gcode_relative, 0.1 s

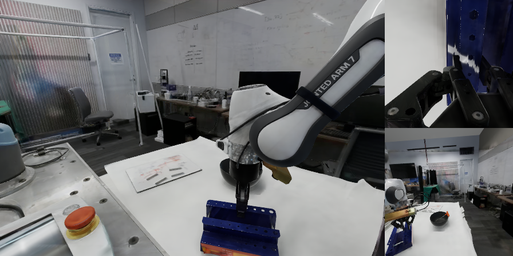R 563 140 75, 0 0 -100, -56 83 0, 26. Camera 319 519 472, 72 -61 -32, -65 -76 -2

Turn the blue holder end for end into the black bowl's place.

G91 G1 X0.3 Y-0.1 Z2.1 A0.0 B0.0 C0.0 S0.0
